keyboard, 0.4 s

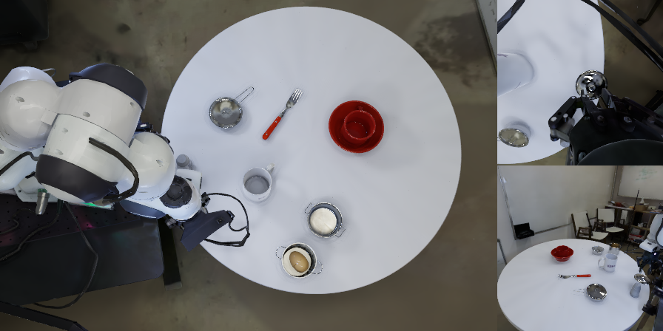R -159 1365 210, 0 100 0, -80 0 -60, 40. Camera 1415, 0 97 25, 100 0 0

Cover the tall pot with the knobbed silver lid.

> f14 w1
